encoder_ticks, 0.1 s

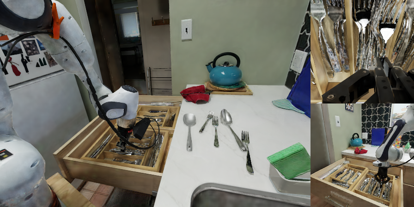R joints 6 7 0 -152 32 151 -134, 387 71 -138, -10 23 -97, -93 -36 1, 9. Camera 6 -451 398, 72 55 -43, 57 -82 -8
2118,2130,2053,322,2407,3770,524,9

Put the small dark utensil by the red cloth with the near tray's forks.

2115,2162,2059,355,2431,3777,512,0
